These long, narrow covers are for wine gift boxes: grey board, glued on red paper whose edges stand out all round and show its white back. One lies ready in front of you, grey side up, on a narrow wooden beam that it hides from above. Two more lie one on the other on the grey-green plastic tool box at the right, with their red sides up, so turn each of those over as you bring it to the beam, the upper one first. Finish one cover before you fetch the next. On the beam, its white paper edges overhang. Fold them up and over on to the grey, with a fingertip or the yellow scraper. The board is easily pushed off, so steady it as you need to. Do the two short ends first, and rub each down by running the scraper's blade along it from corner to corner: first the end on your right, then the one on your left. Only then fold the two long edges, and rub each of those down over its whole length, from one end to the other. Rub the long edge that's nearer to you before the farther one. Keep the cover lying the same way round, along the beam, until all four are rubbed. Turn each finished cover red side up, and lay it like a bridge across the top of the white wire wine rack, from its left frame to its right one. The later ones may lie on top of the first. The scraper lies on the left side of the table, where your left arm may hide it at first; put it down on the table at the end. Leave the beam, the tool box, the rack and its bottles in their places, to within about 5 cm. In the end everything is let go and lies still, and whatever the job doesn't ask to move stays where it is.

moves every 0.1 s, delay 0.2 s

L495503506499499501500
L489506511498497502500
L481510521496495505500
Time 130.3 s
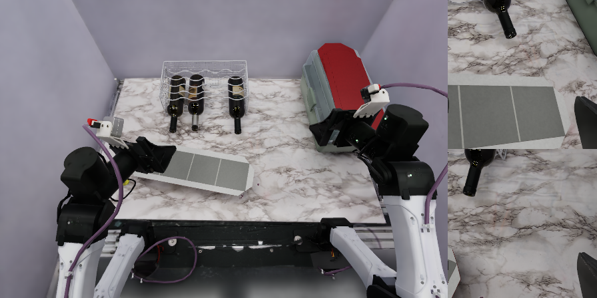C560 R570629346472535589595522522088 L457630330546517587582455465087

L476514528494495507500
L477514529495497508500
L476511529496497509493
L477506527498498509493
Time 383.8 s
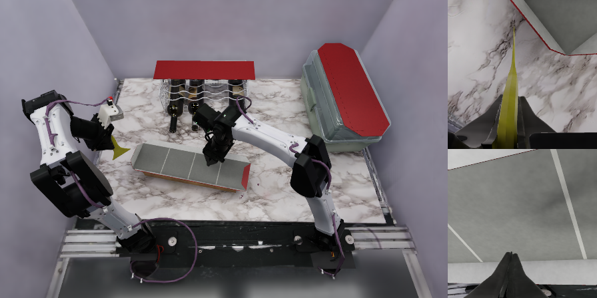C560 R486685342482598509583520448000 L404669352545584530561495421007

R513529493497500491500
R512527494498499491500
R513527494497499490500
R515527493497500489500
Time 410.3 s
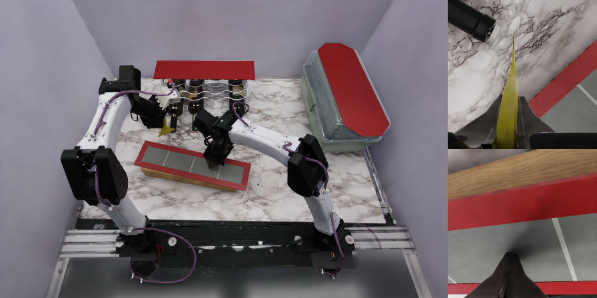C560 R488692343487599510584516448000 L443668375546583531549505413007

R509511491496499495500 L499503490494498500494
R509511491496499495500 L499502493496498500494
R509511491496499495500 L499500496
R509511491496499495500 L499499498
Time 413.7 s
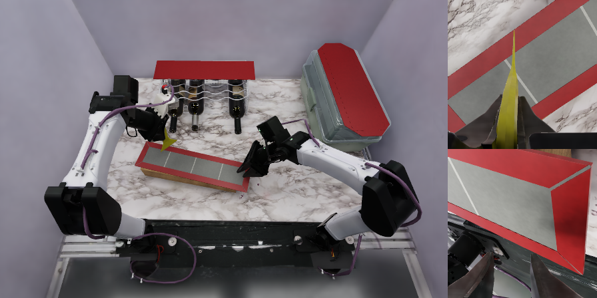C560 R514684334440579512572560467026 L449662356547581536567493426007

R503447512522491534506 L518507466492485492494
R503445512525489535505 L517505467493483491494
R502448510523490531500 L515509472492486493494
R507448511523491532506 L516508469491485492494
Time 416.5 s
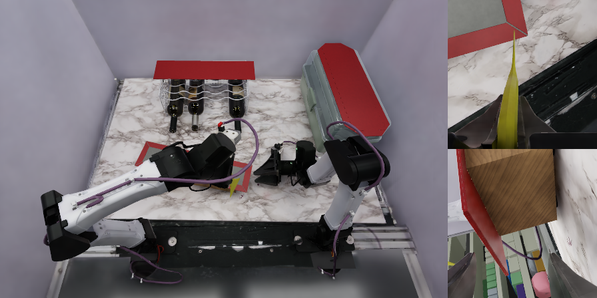C560 R526697336402519508517597482049 L505661318549578539584470455007

R486474512516491510500 L507504506
R488474511517492510500 L507504506
R488476511516492509500 L507505506
R489477510515492508500 L506505505
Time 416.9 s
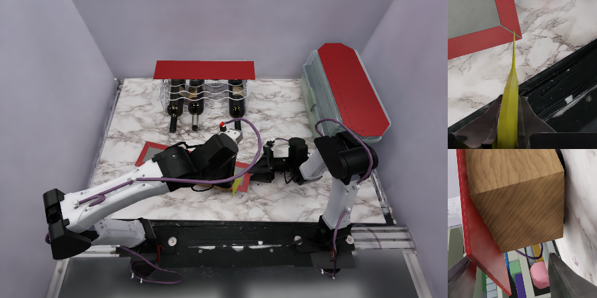C560 R521697338401516504515598485049 L505661318549578540584469456007

R491480509514493507500 L504503503
R492482508513493507500 L502500501
R493485507512493507500
R495484506511494506500
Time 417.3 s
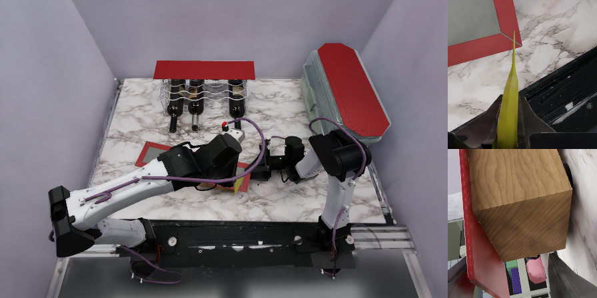C560 R519698339401514501514598488049 L507662319548577541585470457007

R496484505510495505500
R497483505509496505500
R497483505509496505500
R497483505509496505500
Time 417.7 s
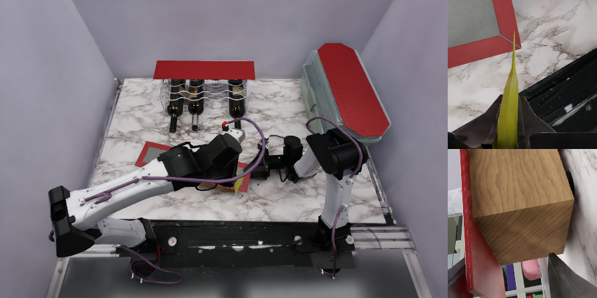C560 R518698339401513500513599490049 L507662319548577541585470457007

R497483505509496505500
R498484505509496505500
R499485504509496504500
R500488502508497504500
R501491501506498502500
R501493501505500502500
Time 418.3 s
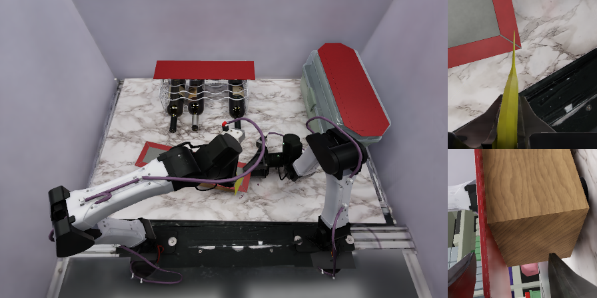C560 R517695340401510497510599494049 L507662319548577541585470457007

R501495502503500501500
R501496502
R501497502
R500497502
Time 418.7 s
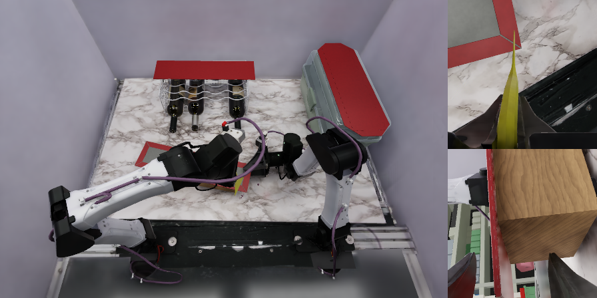C560 R517694340400509496509600497049 L507662319548577541585470457007

R500498502
hold
R500502501
R500502501
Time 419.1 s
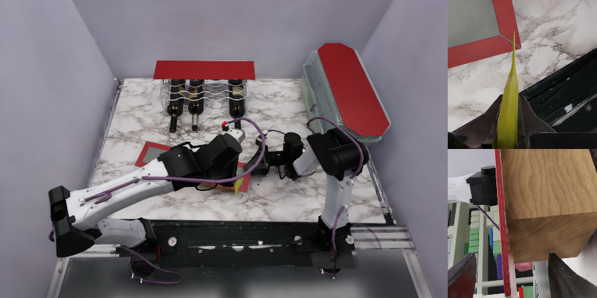C560 R517693340400508496508600499049 L507662319548577541585470457007

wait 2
R500502500
R500502500
R500502500
hold
R503500498
R505499497499502499500
R505499496
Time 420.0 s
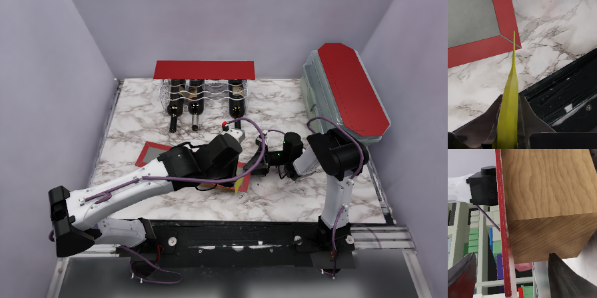C560 R517693340400508496508600499049 L507662319548577541585470457007

R506497495500502500500
R507496495501502500500
R504501495
R502503496500501500500
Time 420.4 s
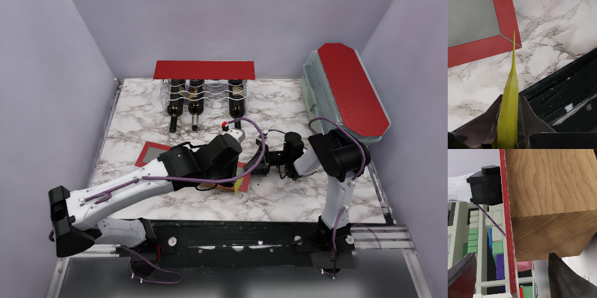C560 R518693339400509496509600499049 L507662319548577541585470457007

R500505497
R500505497
R500505497
R501506497
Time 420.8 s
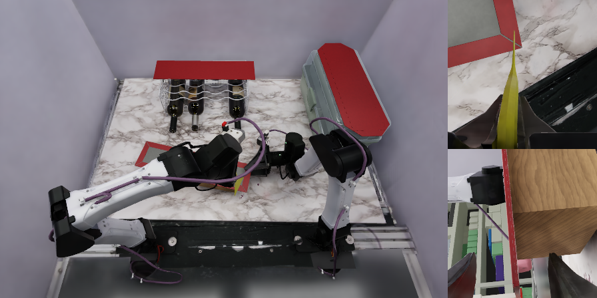C560 R518692339400508497508600500049 L507662319548577541585470457007

R501506497
R501506497
R501506497
R501506497497501499500
R501506497496500499500
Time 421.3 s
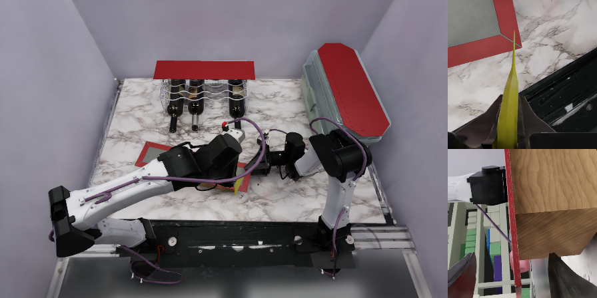C560 R518692339400508497508600501049 L507662319548577541585470457007

R500503498
hold
hold
hold
